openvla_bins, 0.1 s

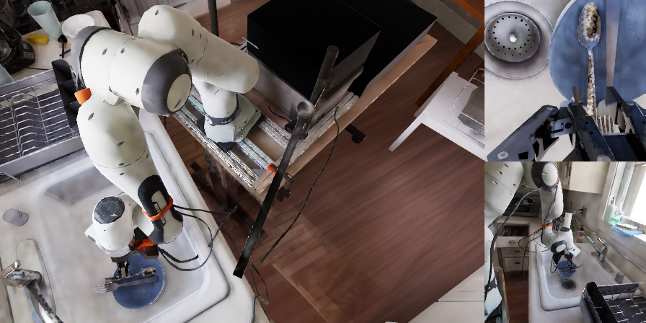R -372 332 938, -18 65 74, 32 75 -58, 30. Camera 918, 0 -43 -90

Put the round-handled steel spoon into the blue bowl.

127 104 128 133 132 124 88
